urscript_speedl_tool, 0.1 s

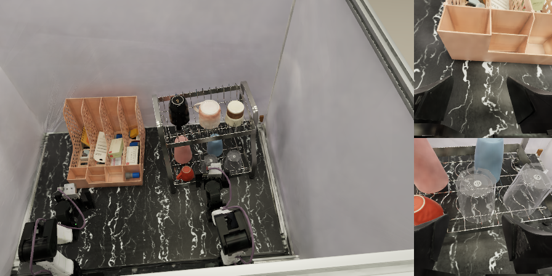R 23 1299 718, -4 18 98, 100 -1 4, 89. L -555 1357 637, -7 28 96, 99 -6 9, 89. Camera 1419, 0 82 57, 100 0 0

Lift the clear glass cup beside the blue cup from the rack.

speedl(in_tool([-0.018, -0.007, 0.067, 0.02, 0.02, 0.02]), a=5) # right
rq_move(0) # right
speedl(in_tool([0.000, 0.000, 0.000, 0.00, 0.00, 0.00]), a=5) # left
rq_move(0) # left
